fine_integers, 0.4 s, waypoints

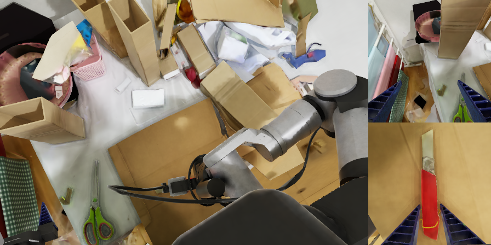R 189 -59 40, 8 25 -97, 94 -33 -1, 38. L 338 330 207, 80 -18 -58, -25 -97 -3, 103. Camera 186 -10 989, 17 -11 -98, -52 -85 0
18866,-5936,4007,-24261,-17133,-3143,3756,33842,33036,20733,26915,-3623,13990,10340

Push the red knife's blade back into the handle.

18823,-5812,4589,-24508,-16852,-3193,1364,33842,33036,20733,26915,-3623,13990,10340
